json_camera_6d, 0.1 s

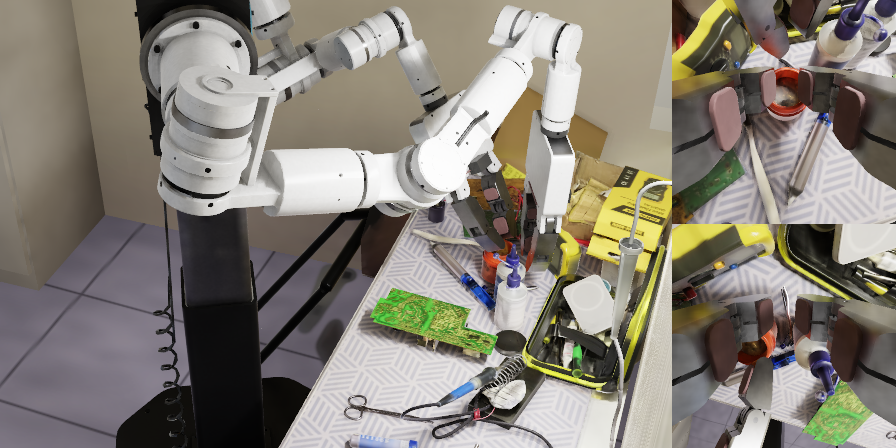R 363 66 1990, -2 79 61, 2 61 -79, 33. L 311 31 2020, 45 87 20, -61 47 -64, 35. Base. Camera 1310, 0 -80 -60
{"right": {"position": [0.363, 0.066, 1.990], "rotation": [1.000, 0.000, 0.025, 0.020, 0.608, -0.794], "gripper": 0.033}, "left": {"position": [0.311, 0.031, 2.020], "rotation": [0.648, -0.165, -0.743, -0.611, 0.469, -0.637], "gripper": 0.035}, "base": [0.000, 0.000, 0.000]}

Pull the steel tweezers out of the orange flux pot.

{"right": {"position": [0.362, 0.068, 1.991], "rotation": [1.000, 0.001, 0.026, 0.020, 0.608, -0.794], "gripper": 0.033}, "left": {"position": [0.311, 0.031, 2.020], "rotation": [0.648, -0.162, -0.744, -0.612, 0.470, -0.636], "gripper": 0.034}, "base": [0.000, 0.000, -0.001]}
